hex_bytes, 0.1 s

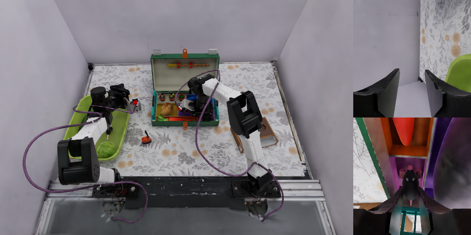R 134 933 558, -1 99 -10, 1 10 100, 22. L -270 784 629, 45 35 83, -1 92 -38, 40. Camera 972, -2 86 52, 100 3 0

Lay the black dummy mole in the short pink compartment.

800800800800800800FFF80080080080080080091C
